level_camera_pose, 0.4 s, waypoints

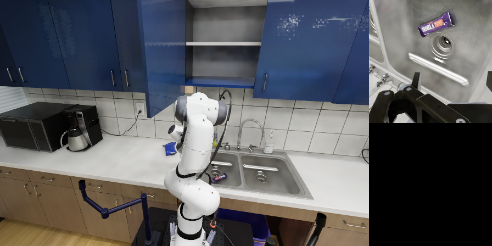R 103 751 1115, 54 78 31, -84 54 10, 88. Camera 1069, 0 40 92, 100 0 0
R526688529554578531416554510088

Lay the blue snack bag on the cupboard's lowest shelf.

R499692560543586528411545499088
